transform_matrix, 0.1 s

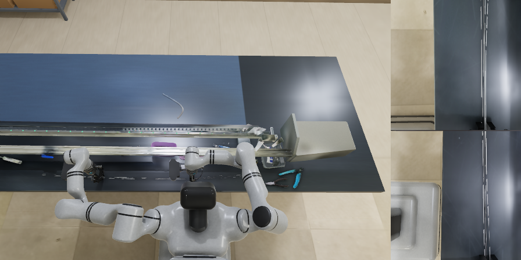R 254 23 9, 1 0 -100, 100 2 1, 8. L 257 502 9, 1 0 -100, 100 -2 1, 8. Camera -95 26 1254, 45 -2 -89, 0 -100 2
right matrix: -0.016 1.000 0.006 0.254 1.000 0.016 0.002 0.023 0.002 0.006 -1.000 0.009; gripper: 0.008
left matrix: 0.021 1.000 0.006 0.257 1.000 -0.021 -0.005 0.502 -0.005 0.006 -1.000 0.009; gripper: 0.008

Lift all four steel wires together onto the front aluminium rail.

right matrix: -0.015 1.000 0.004 0.253 1.000 0.015 0.002 0.023 0.002 0.004 -1.000 0.009; gripper: 0.000
left matrix: 0.023 1.000 0.005 0.257 1.000 -0.023 -0.005 0.502 -0.005 0.005 -1.000 0.007; gripper: 0.000
